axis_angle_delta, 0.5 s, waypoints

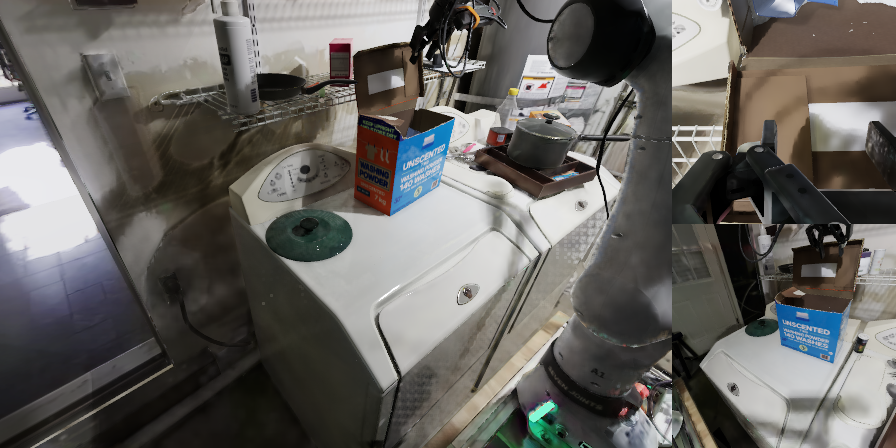R 695 -277 411, 46 -6 -89, 1 100 -7, 59. Camera 6 534 562, 65 -49 -58, -59 -81 1

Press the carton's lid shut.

position: 4.4 4.2 5.0; rotation: 0.21 -0.86 -0.46 15.1; gripper: 7.5
